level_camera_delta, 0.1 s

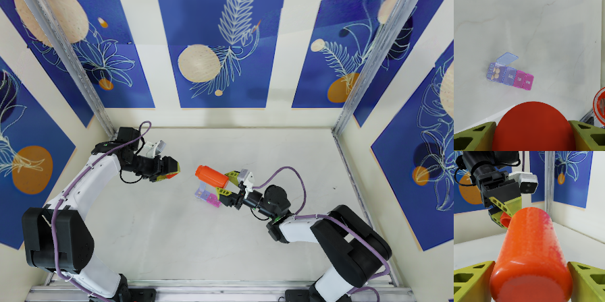R -22 645 386, -87 -9 48, 48 4 88, 52. L -196 663 439, 69 69 21, 72 -69 -8, 50. Camera 860, -1 78 63, 100 1 0

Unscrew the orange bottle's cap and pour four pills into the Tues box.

R482486510503503500490 L505477502486489475489
